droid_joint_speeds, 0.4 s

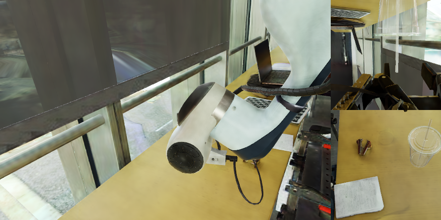R joints 46 54 -24 -101 -67 111 147, 633 28 171, 35 -92 -19, 93 36 -1, 53. Camera 324 608 480, 57 -71 -41, -80 -60 -8

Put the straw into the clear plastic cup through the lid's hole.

[0.02, 0.01, -0.02, 0.00, 0.02, 0.01, 0.00, 0.40]
